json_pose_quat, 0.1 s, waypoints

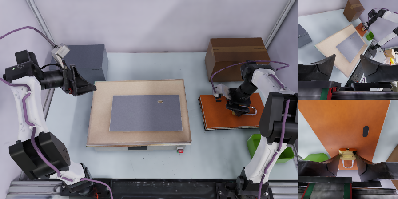R 351 -327 61, -2 22 -98, 100 -7 -3, 57. L 298 283 301, 51 -78 -36, -62 -62 48, 86. Camera -169 34 937, 54 3 -84, 4 -100 -2
{"right": {"position": [0.351, -0.327, 0.061], "rotation": [0.086, -0.728, -0.676, -0.067], "gripper": 0.057}, "left": {"position": [0.298, 0.283, 0.301], "rotation": [0.393, 0.803, -0.186, 0.408], "gripper": 0.086}}

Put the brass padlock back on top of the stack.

{"right": {"position": [0.360, -0.331, 0.059], "rotation": [0.069, -0.735, -0.670, -0.077], "gripper": 0.016}, "left": {"rotation": [0.393, 0.803, -0.187, 0.407]}}
